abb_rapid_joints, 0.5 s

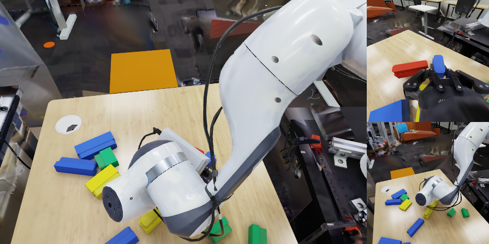R joints 1 55 12 -84 -37 87 -19, 510 -32 77, -57 -59 -57, -73 68 2, 32. Camera 574 349 717, 0 -65 -76, -100 -1 1
MoveAbsJ [1.3,55.3,12.4,-83.8,-36.6,86.6,-19.4], vmax, fine, tool0;
g_MoveTo 31.8;

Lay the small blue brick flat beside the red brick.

MoveAbsJ [1.2,59.1,12.4,-80.9,-35.6,87.8,-17.0], vmax, fine, tool0;
g_MoveTo 0.4;
